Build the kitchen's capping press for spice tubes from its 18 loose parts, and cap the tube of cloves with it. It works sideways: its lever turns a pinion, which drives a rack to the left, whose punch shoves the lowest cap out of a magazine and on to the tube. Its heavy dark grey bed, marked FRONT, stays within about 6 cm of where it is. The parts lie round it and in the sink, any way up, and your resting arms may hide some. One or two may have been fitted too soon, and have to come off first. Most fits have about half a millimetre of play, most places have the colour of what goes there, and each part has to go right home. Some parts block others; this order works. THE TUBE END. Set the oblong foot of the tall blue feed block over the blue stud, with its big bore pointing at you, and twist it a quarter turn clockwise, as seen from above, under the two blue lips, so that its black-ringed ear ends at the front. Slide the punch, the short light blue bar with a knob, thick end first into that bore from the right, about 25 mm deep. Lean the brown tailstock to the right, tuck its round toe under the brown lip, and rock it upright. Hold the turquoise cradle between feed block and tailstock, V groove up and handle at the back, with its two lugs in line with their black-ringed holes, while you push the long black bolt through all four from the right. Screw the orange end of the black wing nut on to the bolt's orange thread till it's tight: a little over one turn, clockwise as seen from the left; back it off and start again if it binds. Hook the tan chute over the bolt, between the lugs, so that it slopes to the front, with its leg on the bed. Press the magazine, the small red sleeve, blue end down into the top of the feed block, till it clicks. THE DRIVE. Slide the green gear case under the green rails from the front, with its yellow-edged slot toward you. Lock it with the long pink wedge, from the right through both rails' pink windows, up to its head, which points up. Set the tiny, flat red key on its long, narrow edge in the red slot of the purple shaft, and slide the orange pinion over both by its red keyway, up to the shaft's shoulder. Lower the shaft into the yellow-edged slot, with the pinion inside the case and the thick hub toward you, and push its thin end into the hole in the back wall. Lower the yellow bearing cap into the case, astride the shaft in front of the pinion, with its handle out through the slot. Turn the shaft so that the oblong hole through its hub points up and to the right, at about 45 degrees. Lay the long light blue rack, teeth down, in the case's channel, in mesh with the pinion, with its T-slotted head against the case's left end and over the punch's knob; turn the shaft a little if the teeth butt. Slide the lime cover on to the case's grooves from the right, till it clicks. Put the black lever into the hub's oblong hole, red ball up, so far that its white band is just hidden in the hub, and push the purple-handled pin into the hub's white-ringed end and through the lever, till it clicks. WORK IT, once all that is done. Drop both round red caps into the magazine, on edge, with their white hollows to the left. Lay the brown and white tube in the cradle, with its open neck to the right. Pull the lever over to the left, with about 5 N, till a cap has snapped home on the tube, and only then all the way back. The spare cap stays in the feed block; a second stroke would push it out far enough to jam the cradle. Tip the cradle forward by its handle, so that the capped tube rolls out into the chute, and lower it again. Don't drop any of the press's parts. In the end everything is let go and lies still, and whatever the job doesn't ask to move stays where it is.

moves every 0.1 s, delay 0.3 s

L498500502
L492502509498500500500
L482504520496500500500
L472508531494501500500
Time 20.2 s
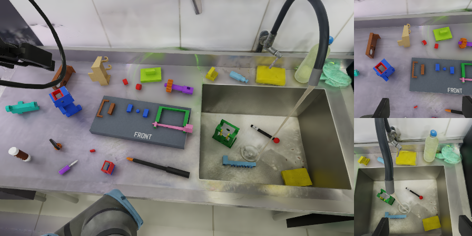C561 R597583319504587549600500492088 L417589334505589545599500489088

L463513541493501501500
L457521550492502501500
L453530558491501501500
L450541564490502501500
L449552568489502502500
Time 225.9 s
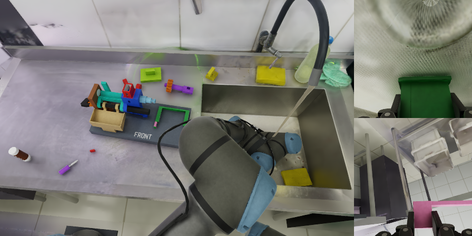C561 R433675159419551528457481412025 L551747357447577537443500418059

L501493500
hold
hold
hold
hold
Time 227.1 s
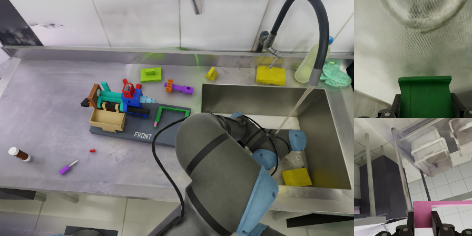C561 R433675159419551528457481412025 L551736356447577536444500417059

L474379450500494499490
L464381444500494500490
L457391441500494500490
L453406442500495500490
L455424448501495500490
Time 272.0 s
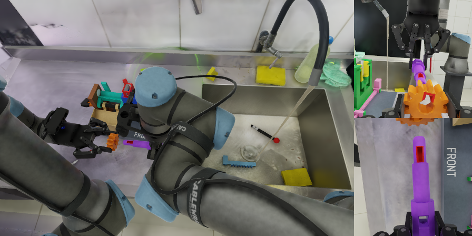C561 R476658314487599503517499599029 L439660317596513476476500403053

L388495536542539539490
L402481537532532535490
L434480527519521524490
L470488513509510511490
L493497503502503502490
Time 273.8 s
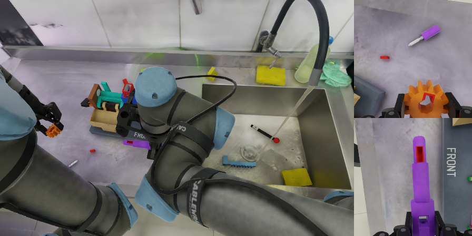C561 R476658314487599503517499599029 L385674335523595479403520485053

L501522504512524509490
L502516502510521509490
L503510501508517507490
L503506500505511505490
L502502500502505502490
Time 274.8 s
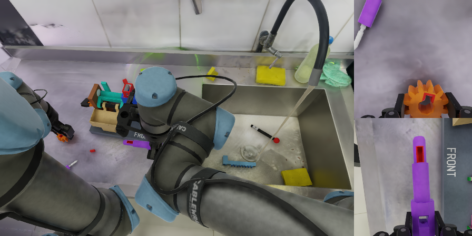C561 R476658314487599503517499599029 L385687338500600499406500534053

L500503500
L500504500
L501504499
L501504499
L501504500
L500503500
L500503500
L500503500
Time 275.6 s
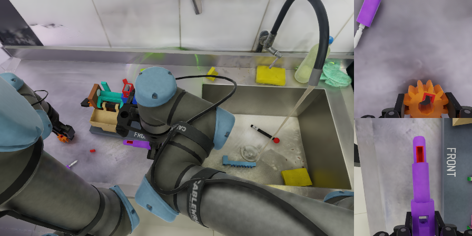C561 R476658314487599503517499599029 L385688338500600499406500535053

L500503500
L500503499
L500503499
L500504499
L500504499
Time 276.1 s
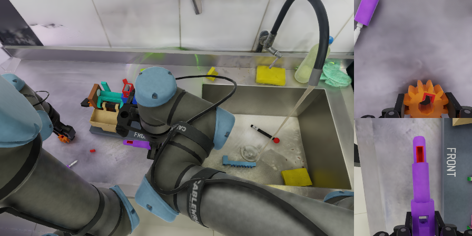C561 R476658314487599503517499599029 L385689338500600499406500535053

L500503499
hold
hold
hold
L500501500500500500514
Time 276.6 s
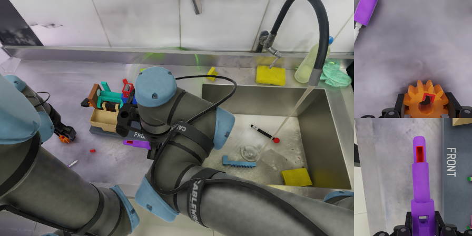C561 R476658314487599503517499599029 L385690338500600499406500535053

L500500500500500500514
L500500500500500500514
L500500500500500500509
hold
hold
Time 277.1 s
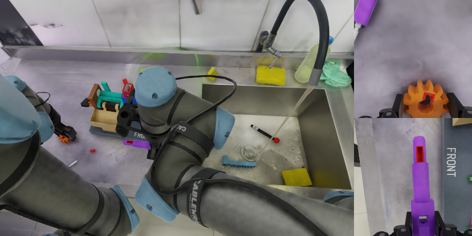C561 R476658314487599503517499599029 L385690338500600499406500535067

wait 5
L500494500
L500488500
L500487500
L502487499502503498500
L505487497503506497500
L505488497503506497500
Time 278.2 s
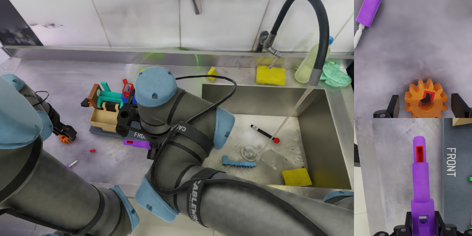C561 R476658314487599503517499599029 L386687338500600499406500535067

L508494495504509495500
L511497493506513493500
L510498494505512494500
L511498494505512495500
L512499493506513494500
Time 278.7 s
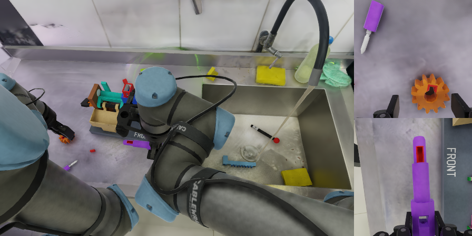C561 R476658314487599503517499599029 L388684336507600505411504546067

L511498493506512494500
L510498494505512494460
L511498493505513493460
L510498494505511494460
L511498493506511494475
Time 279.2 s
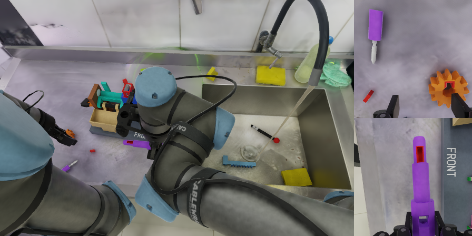C561 R476658314487599503517499599029 L393683333516598510421507561066

L512498493506512494492
L510498493505512494500
L509498494505511494500
L510498494505511495500
L510498494506512494500
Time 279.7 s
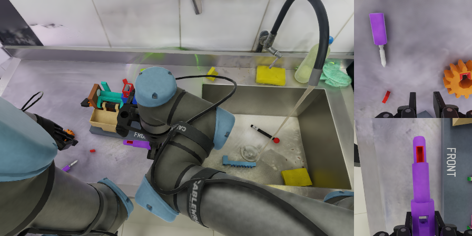C561 R476658314487599503517499599029 L398682330529594515437508577024

L510498494504511495500
L508498495504510495500
L508498496504509496500
L507498496504508496500
L504499497502505497500
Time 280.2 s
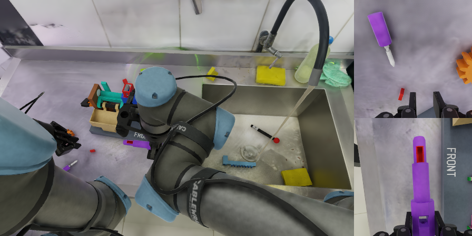C561 R476658314487599503517499599029 L402682327539591515450507586024

L504499497502505497500
L503498498502505497500
L505498497503506497500
L504499498503505497500
L504499498503504498500
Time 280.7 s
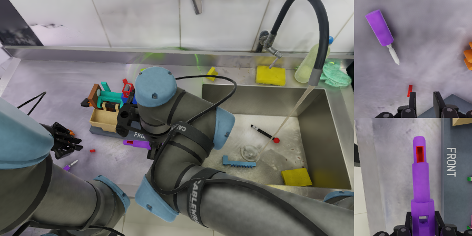C561 R476658314487599503517499599029 L405681325546588515460505592024

L504499498502504498500
L504499497501504498500
L503499498501503498500
L502499499501503499500
L502499499501502499500
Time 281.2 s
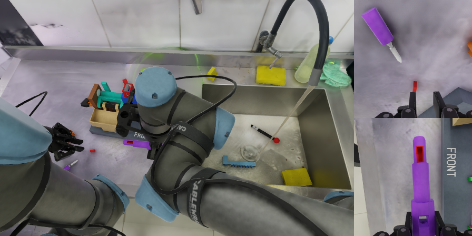C561 R476658314487599503517499599029 L407681324550585514467503594024

L502500499501503499500
L502500499501503498500
L502499499502503498500
L502499499502503498500
L502499499502502499500
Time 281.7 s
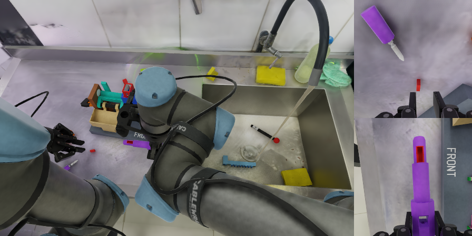C561 R476658314487599503517499599029 L408681324552584514471502596024

L503500498501503499500
L503499498501502499500
L503499498501503498500
L502499499501503498500
hold
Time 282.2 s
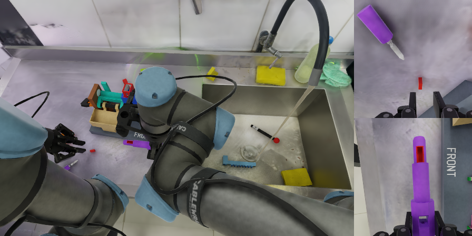C561 R476658314487599503517499599029 L409680323555583513476501597024

hold
hold
hold
hold
L503504500500499500500
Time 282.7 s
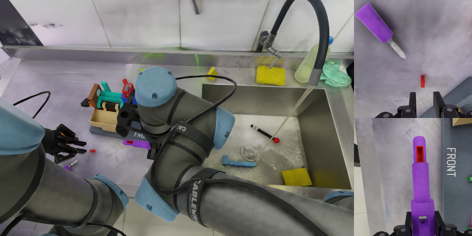C561 R476658314487599503517499599029 L409680323556582512478500598024

L505508501
L506509501
L506508501
L506508500500499500500
L507509501
L506508501
L505506501
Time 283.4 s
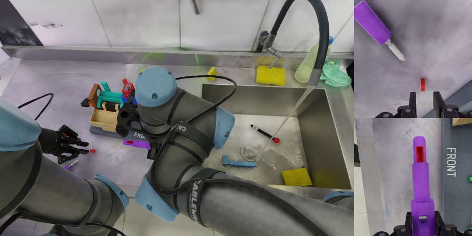C561 R476658314487599503517499599029 L411683323556582513477500597024

L505506500
L505506501
L504505500
L503503500
L502502500
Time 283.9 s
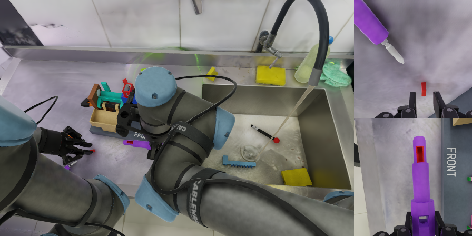C561 R476658314487599503517499599029 L413686323556582514476500597024

L502503500
L503503500
L503502500500500500476
L502501500500500500476
L501500500500500500476
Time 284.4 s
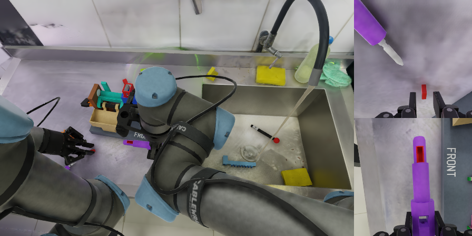C561 R476658314487599503517499599029 L414688324556582514476500597024

L501500500500500500493
L501500500500500500495
L501500500500500500495
L500500500500500500495
hold
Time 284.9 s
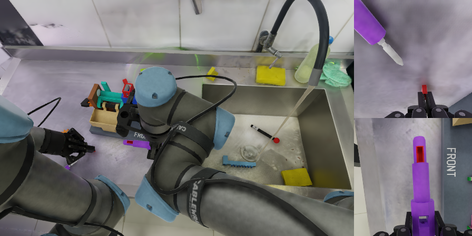C561 R476658314487599503517499599029 L414688324556582514476500597005

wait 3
L500496499
L500492499
L500489500
L498489501
L498492501
L499496501
hold
hold
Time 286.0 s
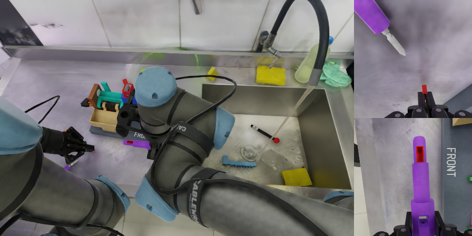C561 R476658314487599503517499599029 L414684323556582513476500597005

hold
L503496502500501499495
L512487507498503497495
L527474512496506495495
L542461515493509493495
L554450513492511492495
L561443509490512491495
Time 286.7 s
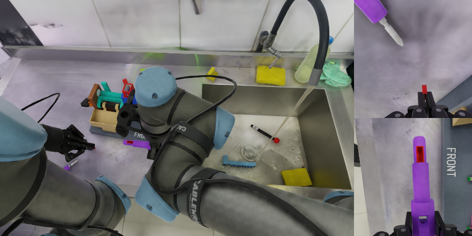C561 R476658314487599503517499599029 L417681325558581511479502598005

L564441503489512492495
L560444498489511493495
L550453495491509496495
L532469495495505497495
L515486497498502499495
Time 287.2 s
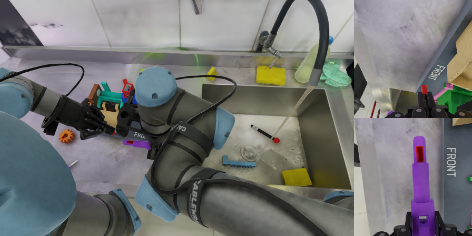C561 R476658314487599503517499599029 L445656328568572486499520598005

L503497499
hold
hold
hold
L505499491497503499495
